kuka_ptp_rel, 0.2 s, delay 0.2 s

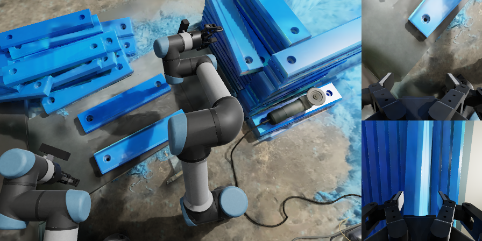R joints -191 -58 89 -165 -157 -45, 669 -500 307, 9 -95 -29, 1 -29 96, 56. L joints -204 -118 113 -84 -90 18, 318 279 306, -2 1 -100, -67 -74 1, 85. Camera 66 -71 1209, 30 -13 -94, -39 -92 0

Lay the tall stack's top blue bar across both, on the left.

R: PTP_REL {A1 -0.09, A2 6.31, A3 -5.97, A4 -15.50, A5 -1.27, A6 -14.60}
R: GRIP(56.4)
